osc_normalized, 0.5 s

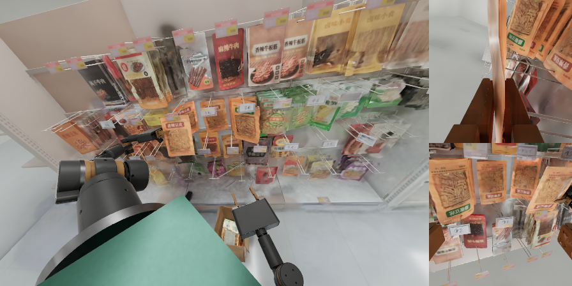R 378 271 800, 45 89 5, -89 45 -1, 72. L 338 786 924, 72 -68 7, 66 66 -36, 4. Base. Head 49 43. Camera 126 40 1356, 45 64 -62, 73 -66 -16

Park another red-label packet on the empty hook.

[0.000, 0.000, 0.000, 0.000, 0.000, 0.000, -0.99, 0.071, 0.073, 0.068, 0.005, -0.001, 0.005, 0.98, 0.000, 0.000, 0.000, 0.000, 0.000]
